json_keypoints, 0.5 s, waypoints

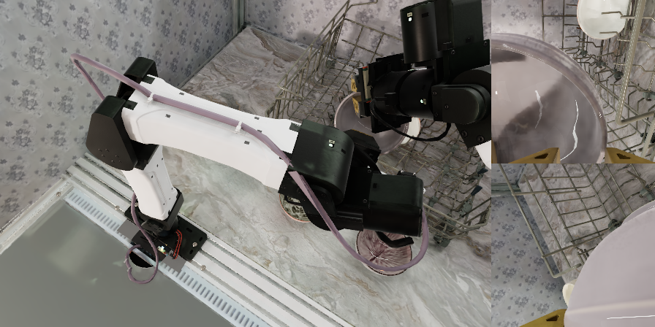R 289 51 333, 50 52 -70, -44 -54 -72, 11. L 225 14 277, 90 5 -44, -43 -7 -90, 23. Camera -127 9 706, 45 28 -85, 54 -84 1
{"right": {"points": [228.6, -10.7, 416.3, 295.4, 59.4, 343.8, 282.0, 42.8, 321.9]}, "left": {"points": [116.8, 8.7, 329.3, 215.2, 12.7, 257.4, 234.0, 15.7, 296.2]}}

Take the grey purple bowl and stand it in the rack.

{"right": {"points": [226.6, -14.3, 424.9, 291.5, 55.0, 350.8, 282.8, 44.6, 336.1]}, "left": {"points": [86.4, 22.4, 338.4, 183.0, 26.0, 263.9, 203.1, 28.6, 303.1]}}
